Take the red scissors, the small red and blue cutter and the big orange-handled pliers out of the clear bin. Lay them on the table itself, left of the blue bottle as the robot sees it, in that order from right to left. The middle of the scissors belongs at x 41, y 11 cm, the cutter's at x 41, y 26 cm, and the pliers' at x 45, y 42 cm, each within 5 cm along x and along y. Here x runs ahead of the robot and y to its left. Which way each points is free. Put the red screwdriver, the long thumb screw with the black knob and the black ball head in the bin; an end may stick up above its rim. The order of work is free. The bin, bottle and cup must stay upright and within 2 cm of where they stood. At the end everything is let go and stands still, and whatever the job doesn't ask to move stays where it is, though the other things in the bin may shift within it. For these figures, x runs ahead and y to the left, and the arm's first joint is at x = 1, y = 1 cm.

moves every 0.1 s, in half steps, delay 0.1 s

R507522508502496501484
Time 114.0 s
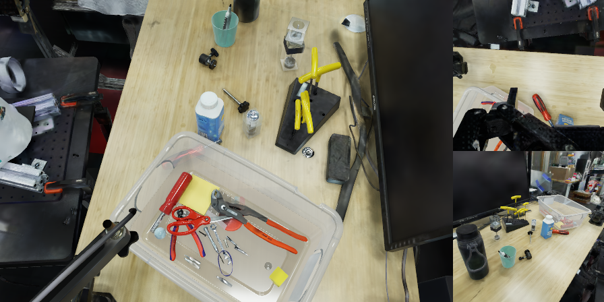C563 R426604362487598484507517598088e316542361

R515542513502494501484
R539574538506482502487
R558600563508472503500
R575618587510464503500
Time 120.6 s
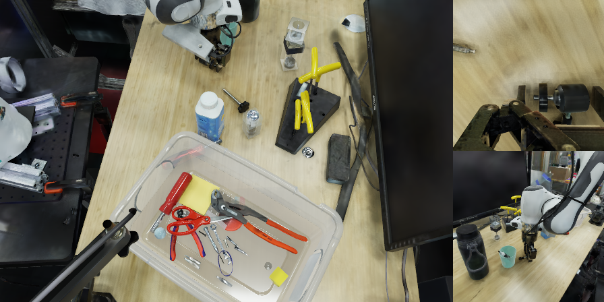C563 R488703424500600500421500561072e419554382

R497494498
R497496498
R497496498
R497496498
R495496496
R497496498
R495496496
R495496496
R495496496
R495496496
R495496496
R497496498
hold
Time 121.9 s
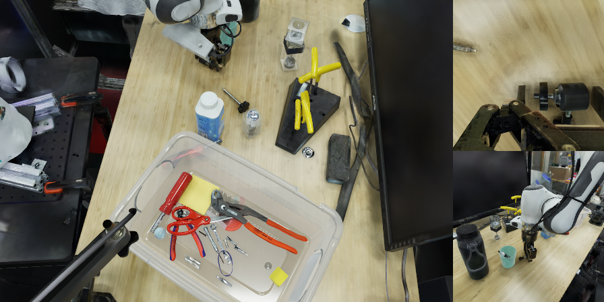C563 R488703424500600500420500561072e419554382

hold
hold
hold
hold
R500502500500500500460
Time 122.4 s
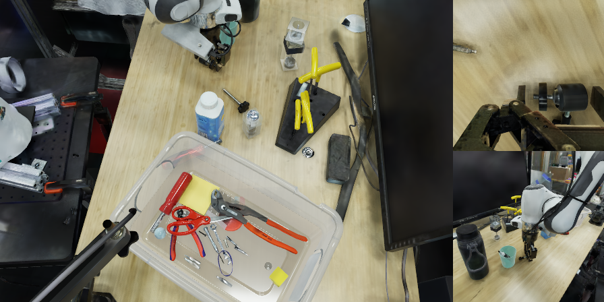C563 R487703423500600500420500561072e419553381

R502502501500500500460
R502500501500500500460
R502500501500500500460
R502500501500500500460
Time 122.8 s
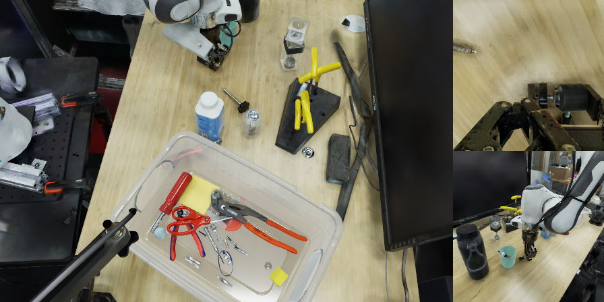C563 R487703423500600500420500561054e419553381

R502500501500500500460
R502482501500500500460
R501464498
R502442494
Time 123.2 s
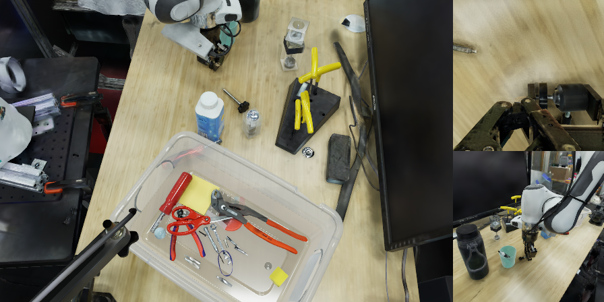C563 R488702423501600500420500561054e418553381

R498426489
R495440489
R491460491
R488480496
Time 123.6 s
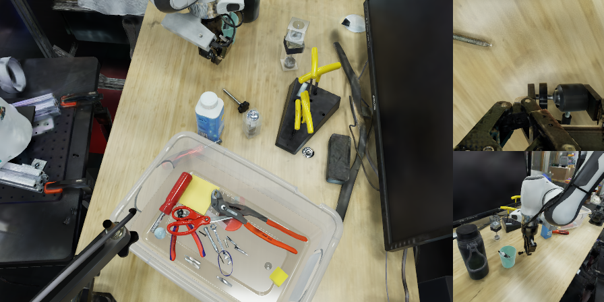C563 R489694422502600499421502561054e415549380

R486494499
R489498502
R493498502
R498496503
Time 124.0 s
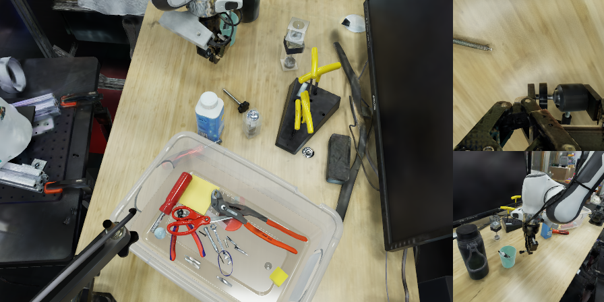C563 R488693422501600499421501561054e413548379

R499496502
R500496503
hold
hold
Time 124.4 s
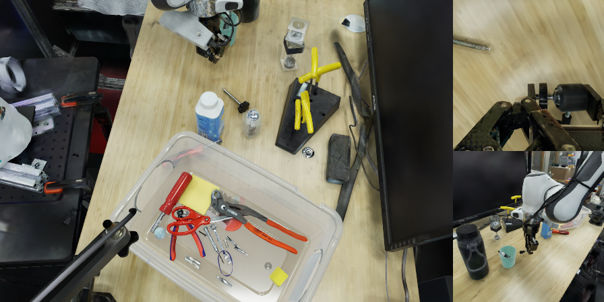C563 R488693422500600500421500561054e413548379

hold
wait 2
R505482486500504500490
R510464473500510500490
R524442436497524500490
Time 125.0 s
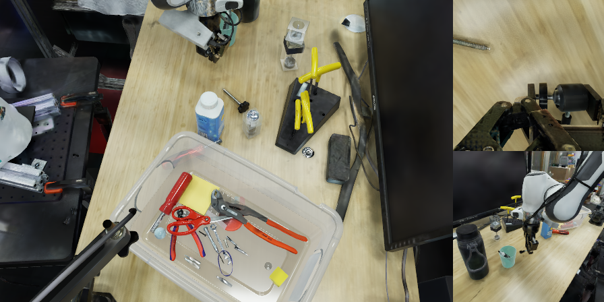C563 R488692422500600500421500561054e413547378

R538428404497538500490
R550420371496552499490
R556418353496564499490
R555422344496570499490
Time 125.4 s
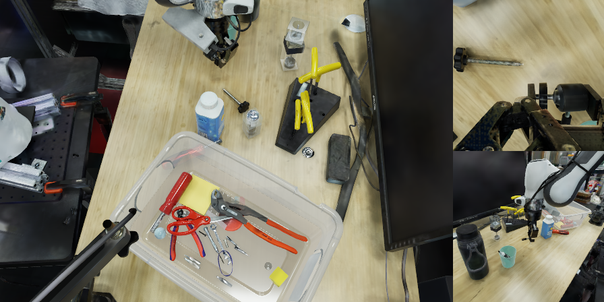C563 R494682408499600500433500574054e409543373

R555426344497574498490
R550434343497576498490
R547440341496578499490
R539450338496578499490
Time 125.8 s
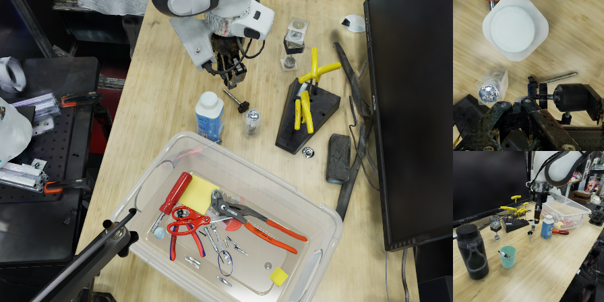C563 R501670382499600499463501593054e404539367

R534458334496578499490
R530464331496580499490
R526468328496580499490
R523474326496582499490
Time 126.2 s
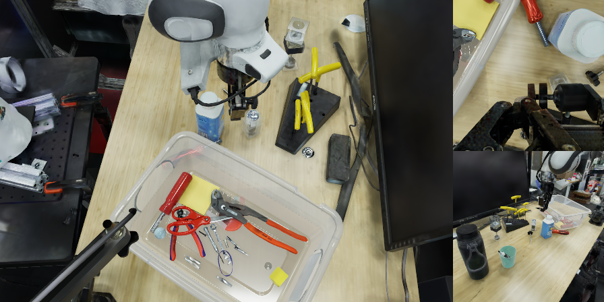C563 R504663356499600498501502600054e402537361

R522478325496582499490
R520494324494582498490
R521508322493582500490
R525538330493582500490
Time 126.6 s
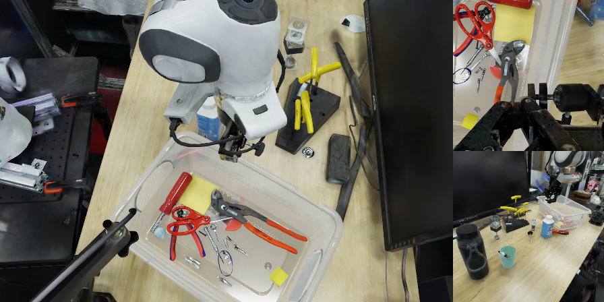C563 R504658329499600498540503592054e403538356

R528564337492582501490
R533594343490582503490
R537616344488584503490
R541632346484582501490
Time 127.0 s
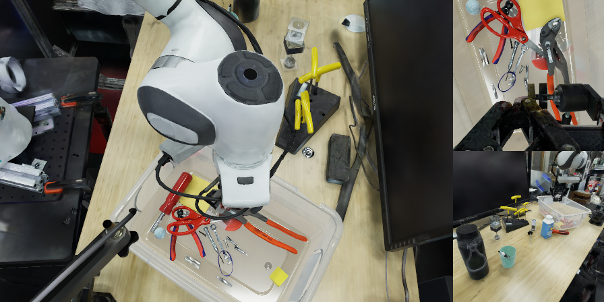C563 R503664305497600497573504568054e409543350

R545642347483580500490
R542642372484566498490
R539640392484552498490
R534622426487532498490
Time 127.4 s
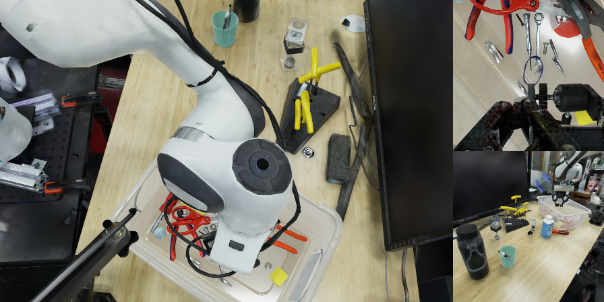C563 R505682287494600496593507537054e422555345

R531604451488518499490
R528576468491510499490
R527556477491506499490
R524540481492504497490
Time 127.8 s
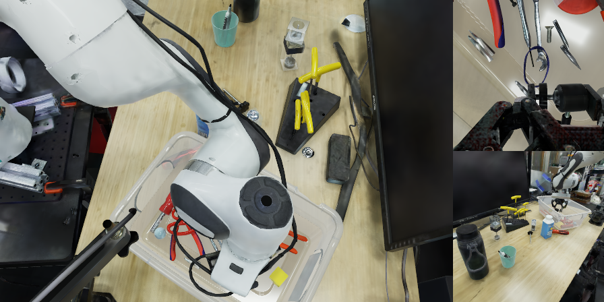C563 R505695281493600494596509528054e429564342

R523532482492504497490
R519526484492504497490
R519522484492504497490
R518522486494504498490
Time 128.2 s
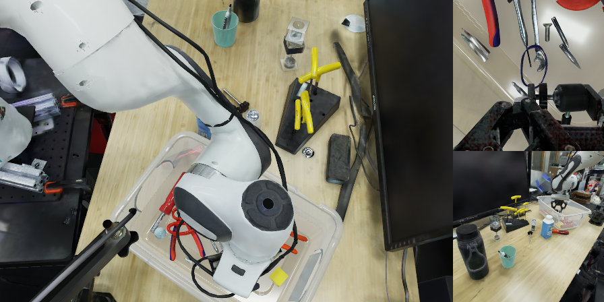C563 R506698280493600493596509528054e430566342

R518520486494504498490
R518520486494504498490
R514520488494502498490
R510516490
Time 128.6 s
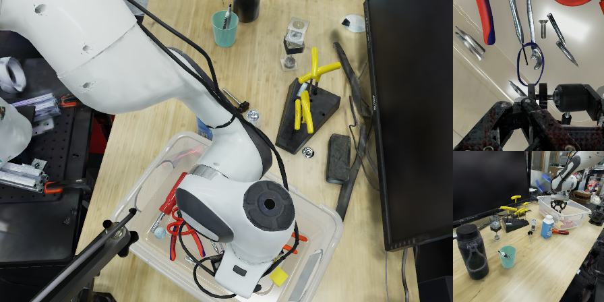C563 R508699280493599492596508526054e431567341

R505508494
hold
R498494499
R497492500
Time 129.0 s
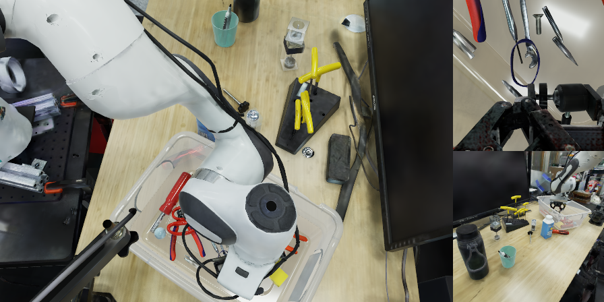C563 R509701279494599491596508526054e432570341

R496494499
R494496501
R494496501
R496496502
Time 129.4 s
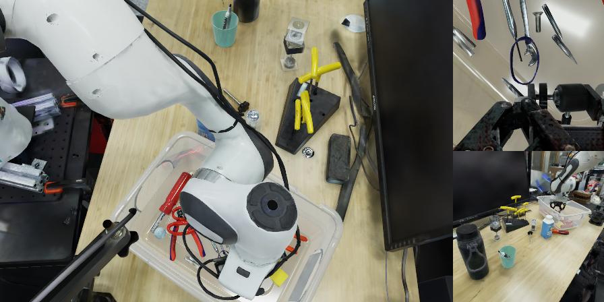C563 R509701278494599490596508526054e432569341

R495496504
R495496504
R495496504
R495496504
R495496504
R495498504
R495498504
R495500504
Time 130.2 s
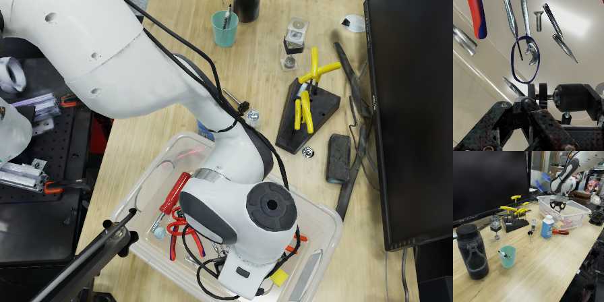C563 R509700278494599490596508526054e432569341

R498500503
hold
hold
hold
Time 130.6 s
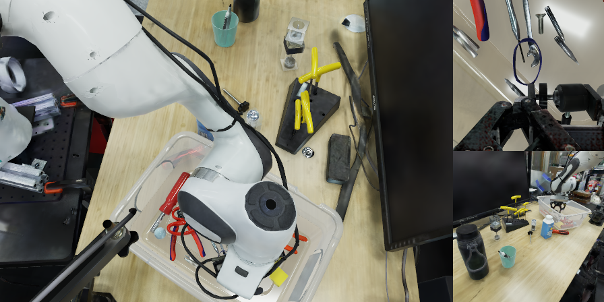C563 R508700279494599491596509526054e431569341

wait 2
R500500500500500500514
R500500497500500500514
R500498497500500500514
R498498499500500500507
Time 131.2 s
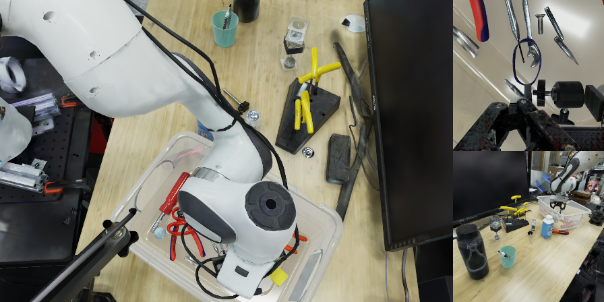C563 R508700279494599491596509526064e431569341

R500478500
R502458504
R502438514503494500500
R501426523506488502500
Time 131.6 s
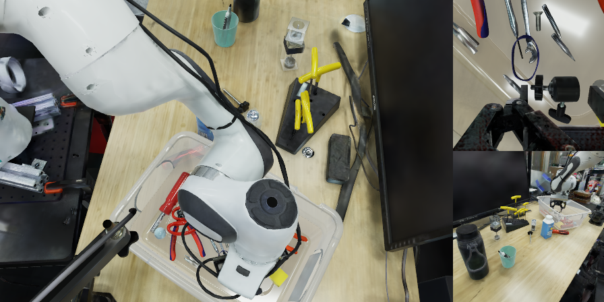C563 R509697278495599490596508526067e430567341

R499438542513468499500
R502456558518450499500
R501476570525436496500
R500486574526426494500
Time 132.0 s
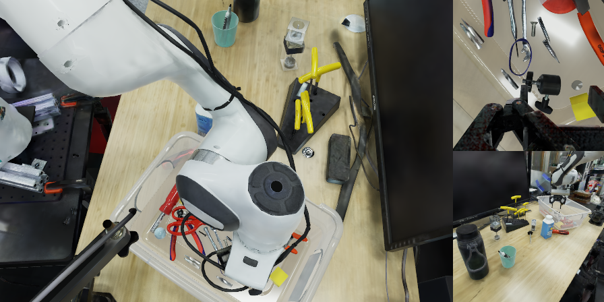C563 R511688284497600495591505541067e426561342

R501490573527426490500
R504492570528428488500
R502492561525440489500
R502492551521448488500
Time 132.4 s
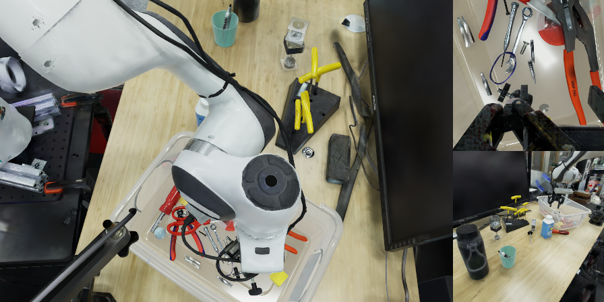C563 R512685295500600506570496571067e423557339

R501496533516466492500
R497502520511482495500
R497504510508492496500
R497506508507496498500
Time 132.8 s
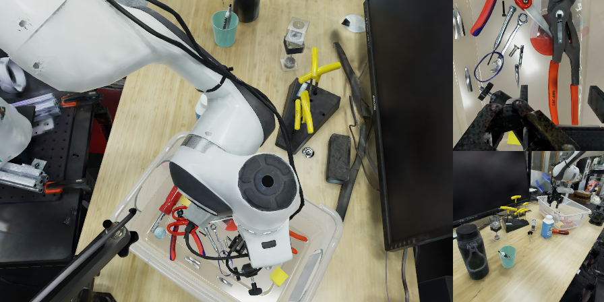C563 R513684299502599511557490581067e421556337

R498506506507498498500
R499506504507498498500
R499504502
R498504499
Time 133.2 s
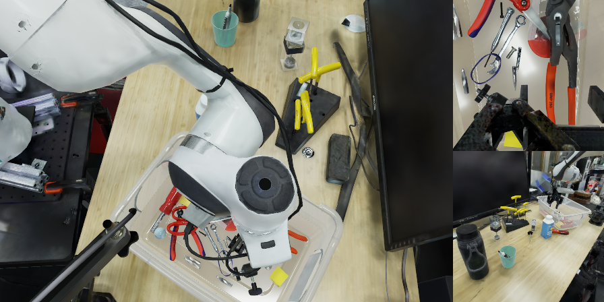C563 R513684300502599513556488582067e421556337

hold
hold
hold
hold
